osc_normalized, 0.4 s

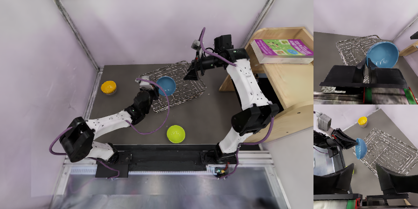R 374 -118 323, 23 86 -45, 90 -37 -25, 74. L 358 47 235, 97 -25 -8, -22 -93 29, 6. Camera -111 19 854, 49 3 -87, 0 -100 -4

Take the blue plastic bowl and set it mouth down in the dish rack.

[0.041, 0.054, -0.017, 0.034, 0.052, 0.055, -0.67, 0.067, 0.070, 0.069, -0.013, -0.119, -0.015, 1.00]
